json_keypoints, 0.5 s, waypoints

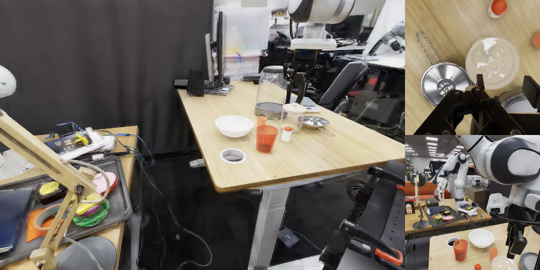R 522 -259 178, -4 9 -100, 89 45 1, 54. Camera 196 534 391, 66 -58 -48, -66 -75 -1
{"arm": {"points": [526.4, -270.3, 297.2, 489.1, -276.0, 177.4, 555.2, -242.8, 178.1]}}

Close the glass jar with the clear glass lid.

{"arm": {"points": [525.2, -270.4, 309.1, 486.8, -275.9, 189.7, 552.6, -243.3, 189.6]}}
